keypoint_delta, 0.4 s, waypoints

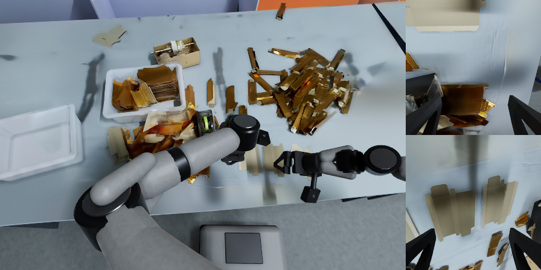R 275 661 204, -37 90 21, -93 -38 0, 77. L 85 635 238, 0 99 -15, 3 -15 -99, 69. Camera 757, 0 90 43, 100 0 0

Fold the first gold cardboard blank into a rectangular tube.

R490521514475494499503496498 L535512567500491494502500464
